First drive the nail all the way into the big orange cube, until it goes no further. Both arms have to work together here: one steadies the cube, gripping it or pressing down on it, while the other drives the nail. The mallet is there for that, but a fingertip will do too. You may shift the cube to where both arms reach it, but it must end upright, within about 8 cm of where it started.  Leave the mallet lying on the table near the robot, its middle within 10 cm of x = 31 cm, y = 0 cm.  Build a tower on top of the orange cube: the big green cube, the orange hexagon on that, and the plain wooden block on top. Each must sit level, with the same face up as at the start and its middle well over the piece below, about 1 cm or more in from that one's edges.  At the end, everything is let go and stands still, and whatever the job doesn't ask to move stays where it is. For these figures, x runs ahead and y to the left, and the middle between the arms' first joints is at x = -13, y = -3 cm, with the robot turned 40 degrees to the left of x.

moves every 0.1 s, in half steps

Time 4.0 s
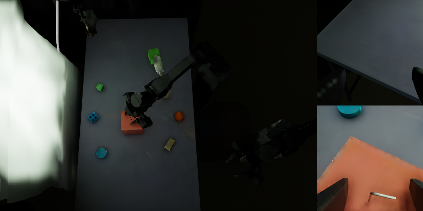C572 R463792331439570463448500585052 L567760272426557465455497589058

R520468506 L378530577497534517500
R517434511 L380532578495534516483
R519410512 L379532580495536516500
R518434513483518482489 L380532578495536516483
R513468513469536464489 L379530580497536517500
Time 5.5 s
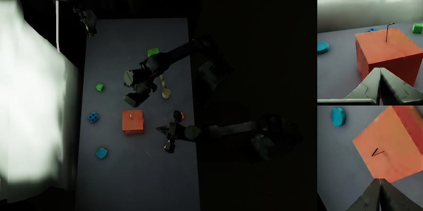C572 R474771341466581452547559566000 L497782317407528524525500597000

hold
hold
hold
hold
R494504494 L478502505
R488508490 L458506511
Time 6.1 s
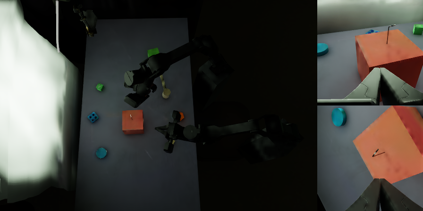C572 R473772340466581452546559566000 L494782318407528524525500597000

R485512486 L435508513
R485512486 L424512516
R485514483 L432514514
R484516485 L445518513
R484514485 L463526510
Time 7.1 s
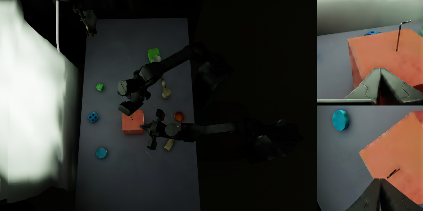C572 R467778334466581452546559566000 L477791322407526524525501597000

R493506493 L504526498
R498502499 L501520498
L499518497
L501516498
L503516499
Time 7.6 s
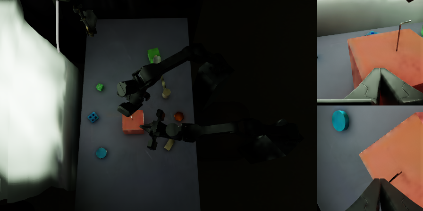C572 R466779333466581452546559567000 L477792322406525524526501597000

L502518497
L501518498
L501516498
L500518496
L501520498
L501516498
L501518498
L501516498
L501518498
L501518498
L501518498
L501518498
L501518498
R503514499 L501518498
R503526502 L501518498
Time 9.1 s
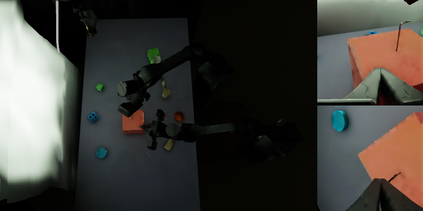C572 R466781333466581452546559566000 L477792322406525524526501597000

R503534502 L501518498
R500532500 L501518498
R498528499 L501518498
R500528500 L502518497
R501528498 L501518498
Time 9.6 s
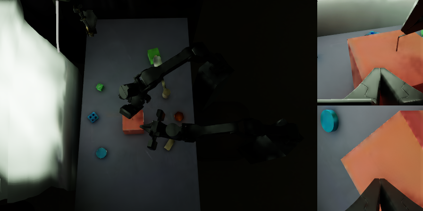C572 R467788333466581452546559566000 L477792322406525524526501597000

R499528497 L501518498
R500528500 L501516498
R499526502 L501516498
R499522502 L501516498
R500522500 L501516498
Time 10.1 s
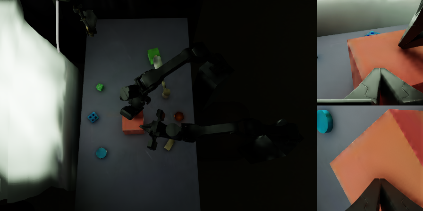C572 R466793333465580451545560566000 L477792322406525524526501597000

R500518500 L501520498
R502514501 L501518498
R502514501 L501518498
R502512501 L501516498
R502512501 L501518498
R502512501 L501516498
R502512501 L501516498
R500512500 L501518498
R502514501 L501516498
R502512501 L503518499
R502518501 L501518498
R502524501 L501518498
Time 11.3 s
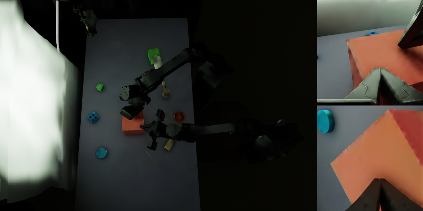C572 R466793333464579450544561565000 L477792322406525524526501597000

R502522501 L501516498
R502522501 L501516498
R503518502 L501520498
R503518502 L501518498
R502520501 L501516498
R503520502 L501516498
R503520502 L501518498
R502518501 L501518498
R503520502 L501518498
R502518501 L501518498
R503498502 L507496497
R502476501 L511474497
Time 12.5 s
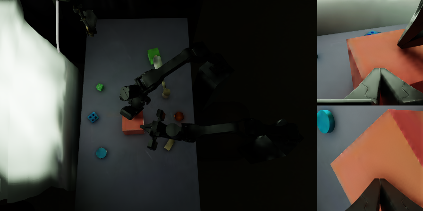C572 R466793333465580451545560566000 L478791322407527524525501597000

R513454520502506497514 L531448489500496496500
R525434539502512501507 L548426476502492497500
R545464575500524507511 L585432452503480492500
R562504601501532510500 L616454432503470488500
R571528613501538510517 L636472420505466484500
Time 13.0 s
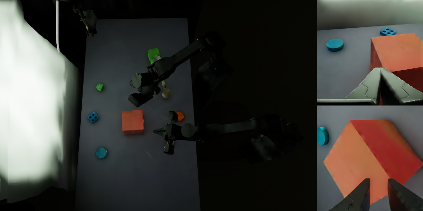C572 R477786349454579459554561558015 L497778311407534510510498599000

R571524613503538511506 L638470419505466484500
R571520613501536513514 L639466418504466486500
R572520614503536511508 L639470418503466483500
R572522614501536510514 L641470419505466484500
R571520613501536510508 L641470419505466484500
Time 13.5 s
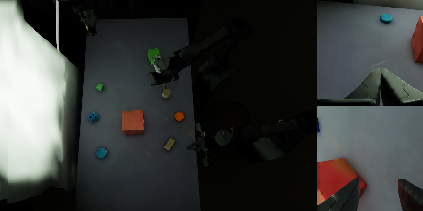C572 R495790377436574478563566541035 L532768291413546485481496598000

R565520600501534510512 L641470419505464484500
R557516590501530510506 L641470419503464483500
R540512563501520506507 L641468419502466485500
R525508542501514503500 L640468420504466486500
R513504517 L639470422505466484500
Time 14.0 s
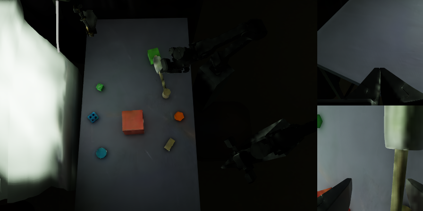C572 R505793393429570491566570529045 L563760272426557464455497589000

R505500508 L638472424505468484500
L617474434504472486500
L598478446502476489500
L565486465502484494500
L543492477500492496500
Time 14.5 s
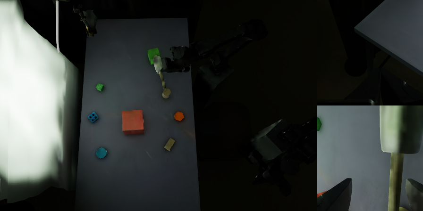C572 R506793395429570492566570528045 L591753256443565450434500576000

L517494492
L507498497
hold
hold
hold
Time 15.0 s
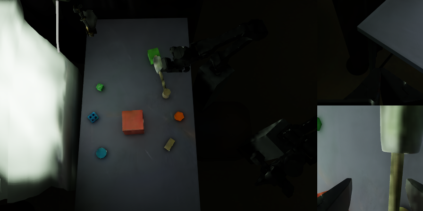C572 R506793394429570492566570528045 L593753255443565450434501575000

hold
R498518496
R494534494
R490550494500498500500
R486552496
R482546495
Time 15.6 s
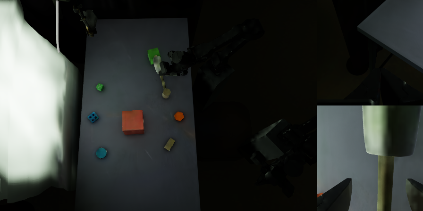C572 R504803393429570492566570529045 L593753255443565450434501575000

R479536496
R479528496
R481524497
R488514500
R497504501
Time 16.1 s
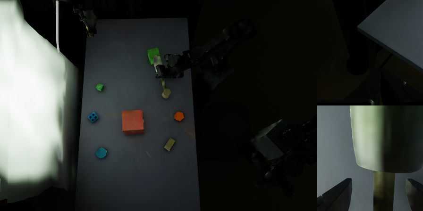C572 R500808392429570492566570529045 L593753255443565450434501575000

hold
hold
hold
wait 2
R500502500500500500460
R500502500499500502460
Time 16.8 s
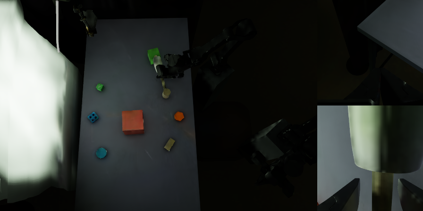C572 R500808393429570492566570529022 L593753255443565450434501575000

R500500500500500500468
R498498499500500500489
R498500499500500500490
R500500500499500502490
R502500501500500500490
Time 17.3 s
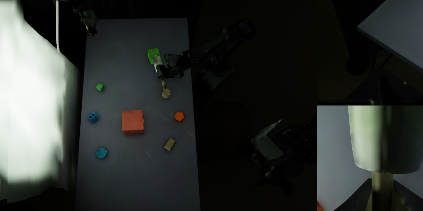C572 R500808393429570492565570529010 L593753255443565450434501575000

R501482498
R501460498
R505460482501506479490
R508472465501512461490
R514486452502518444490
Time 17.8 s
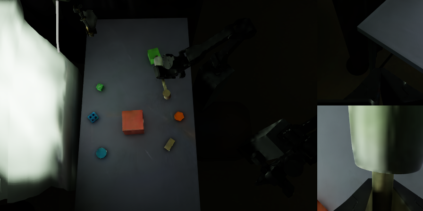C572 R501802388443582496579556526010 L593753255443565450434501575000

R514498447501520439490
R514506445502520437490
R514510445501520439490
R515518439497516437490
R516526434494514435490
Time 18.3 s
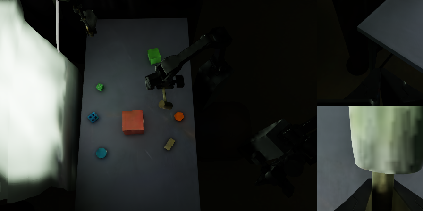C572 R505804374495600502599505511010 L593753255443565450434501575000

R516530434493514439490
R517530440494514442490
R511530457496510457490
R505528477497506472490
R502526489497502482490
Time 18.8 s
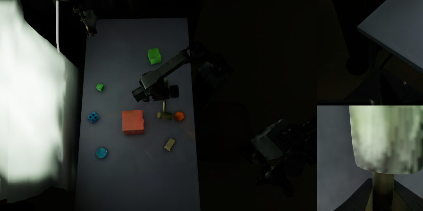C572 R507812363533595497595467503010 L593753255443565450434501575000

R500524493497502486490
R500514496498502492490
R499504497
hold
hold
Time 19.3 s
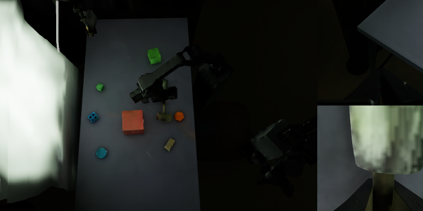C572 R507815362537593496593463502010 L593753255443565450434501575000

hold
hold
R500500500499498502535
R501500503500500500535
R499500502500500500530
R500500500500500500508
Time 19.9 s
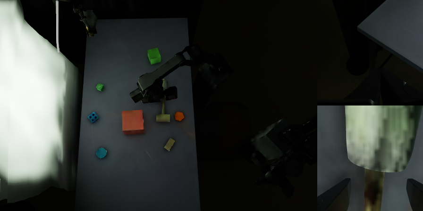C572 R507814362537593496593463502046 L593753255443565450434501575000

hold
hold
hold
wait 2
R500478500498500503500
R498454499495500508500
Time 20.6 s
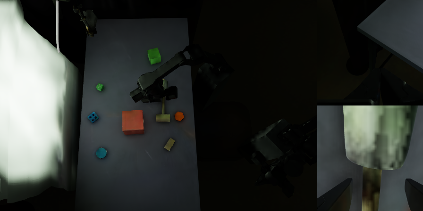C572 R507812362536593495593464502044 L593753255443565450434501575000

R495434511492492516500
R494426525492482521500
R492450554498458525507
R488476575505440529507
R485494587508432529510
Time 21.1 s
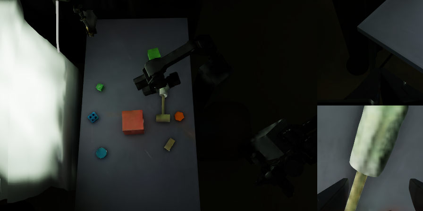C572 R505800374518598500593483533052 L593753255443565450434501575000

R482494588508432529505
R485494587510432530509
R482494588509432531505
R482494588507432530509
R482494588508432529505
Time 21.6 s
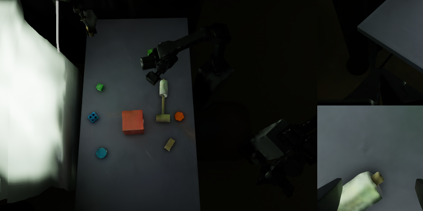C572 R501799395489599507560501580064 L593753255443565450434501575000

R483494586510434530509
R486494586510432530505
R484494585508432529509
R484492585508432529505
R485492583507432530509
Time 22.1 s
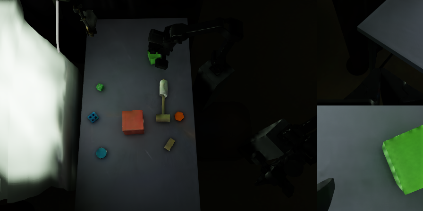C572 R497797417462593497504505600076 L593753255443565450434501575000

R485492583507432530506
R488494564507448523506
R492496547505462518500
R494498520502482508500
R497498508501494503500
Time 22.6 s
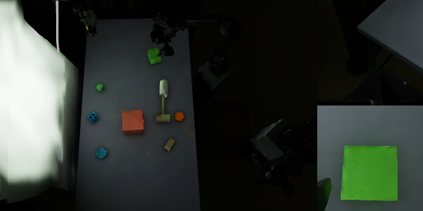C572 R495796429451586484469500595081 L593753255443565450434501575000

hold
hold
hold
hold
R499518494
R499536490
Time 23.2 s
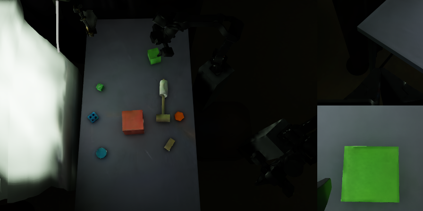C572 R495798428451586484469500595081 L593753255443565450434501575000

R497546489
R494544491
R487540494
R486540496
R488534497
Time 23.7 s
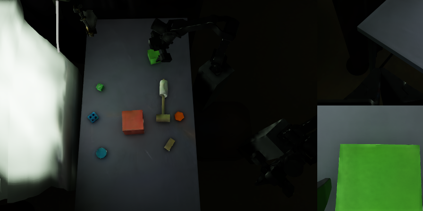C572 R493809427451586484469500595081 L593753255443565450434501575000

R489530498
R494518498
R498508499
hold
hold
hold
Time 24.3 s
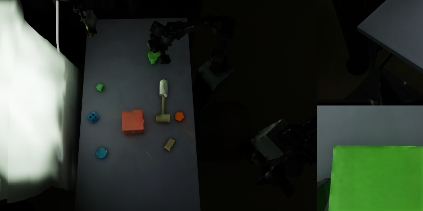C572 R492812426451586484469500595081 L593753255443565450434501575000

R502500501500502500462
R499498502500502500462
R500500500500500500475
R498498499499500502491
R500500500500500500491
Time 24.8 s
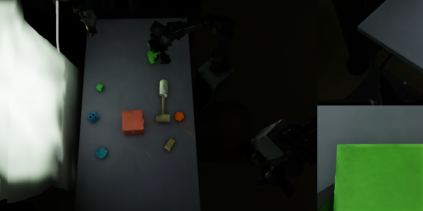C572 R492812426451586484470500595053 L593753255443565450434501575000

R500500500500500500491
R500478500
R500458500
R490444470500496500490
R485442438498492499490
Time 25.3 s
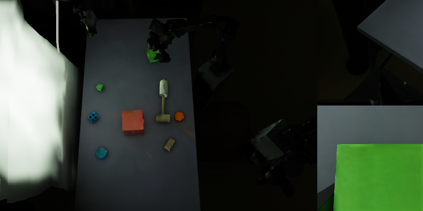C572 R491804423452586484468500595053 L593753255443565450434501575000

R477448405498490499490
R471454389499488502490
R470458379499486502490
R470460379500486500490
R469458381500486500490
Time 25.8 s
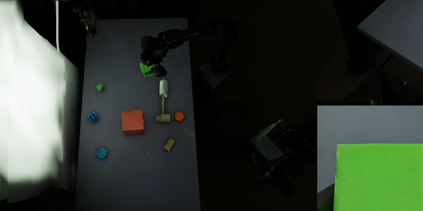C572 R483792395454586478457500590053 L593753255443565450434501575000

R469458381500486500490
R470460379498486499490
R470460379498486499490
R469462381499486502490
R470462379499486502490
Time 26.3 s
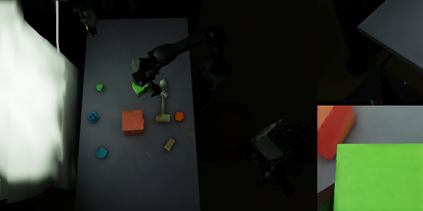C572 R476783365457586472446500584053 L593753255443565450434501575000

R471474389500490500490
R473486400500492500490
R476498407
R477504410
R478508415
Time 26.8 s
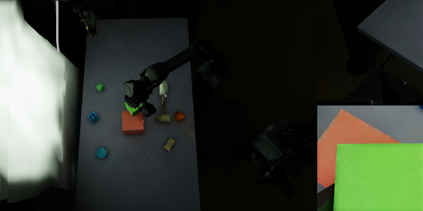C572 R469781340458586470442500581053 L593753255443565450434501575000

R477508420498502499490
R485514445
R491518469
R495524490
R496524495
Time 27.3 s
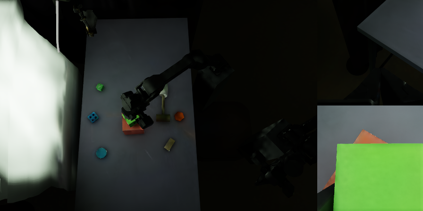C572 R467786330459586470443501582053 L593753255443565450434501575000

R498514499
R501506498
hold
hold
R500500500500500500525
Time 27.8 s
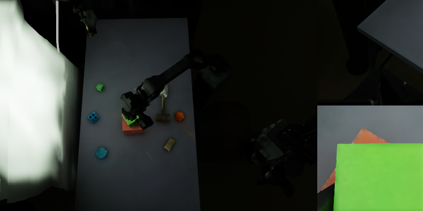C572 R467787330458586470443500582056 L593753255443565450434501575000

R500502500500500500525
R500500500500500500518
hold
hold
hold
